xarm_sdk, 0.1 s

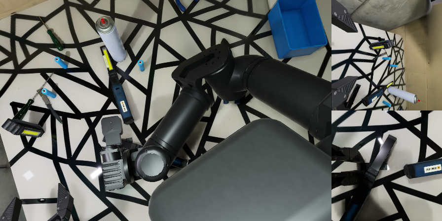R 192 128 13, 0 1 -100, -40 -92 0, 21. L 265 340 167, 78 -23 -59, -28 -96 -1, 108. Camera 153 22 819, 15 -10 -98, -56 -83 0
right.set_servo_cartesian([191.9, 128.4, 13.3, -179.7, 0.3, -23.4])
right.set_gripper_position(167)
left.set_servo_cartesian([264.8, 340.2, 166.8, -179.3, -53.9, -17.1])
left.set_gripper_position(850)

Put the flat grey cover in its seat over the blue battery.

right.set_servo_cartesian([185.0, 127.9, 14.7, -179.7, 0.3, -21.8])
right.set_gripper_position(147)
